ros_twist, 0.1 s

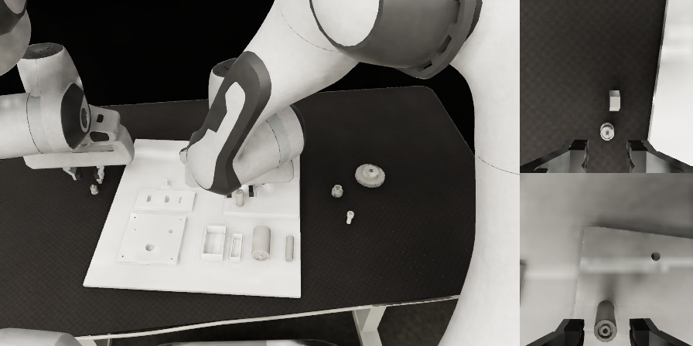R 462 -4 59, 0 0 -100, 0 -100 0, 34. L 533 300 57, 0 0 -100, 0 -100 0, 28. Camera -122 3 726, 69 -5 -73, -7 -100 0

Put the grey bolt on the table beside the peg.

right_twist: {linear: {x: 0.002, y: 0.000, z: -0.004}, angular: {x: 0.00, y: 0.00, z: 0.00}}
right_gripper: {position: 0.036}
left_twist: {linear: {x: 0.000, y: 0.000, z: 0.000}, angular: {x: 0.00, y: 0.00, z: 0.00}}
left_gripper: {position: 0.030}
